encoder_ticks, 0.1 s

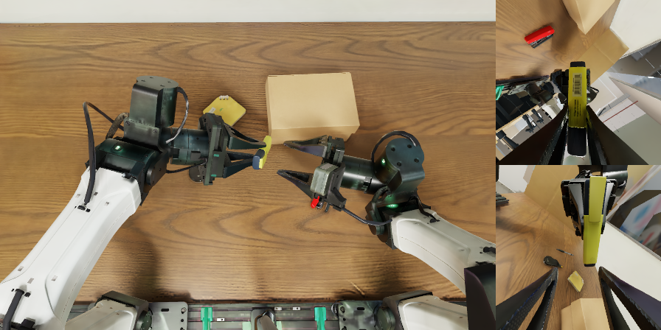R joints 11 84 24 54 -64 -50, 282 -42 205, 26 96 -7, 73 -15 67, 53. L joints -17 80 56 -20 64 -92, 277 14 253, 6 -95 -32, 71 -19 68, 24. Camera 66 34 789, 33 -1 -94, -1 -100 0
2172,3007,2318,2661,1317,1484,53,1856,2963,2684,1823,2773,997,24

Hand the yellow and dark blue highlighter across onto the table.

2206,3015,2339,2674,1380,1505,52,1853,2969,2677,1819,2785,996,0
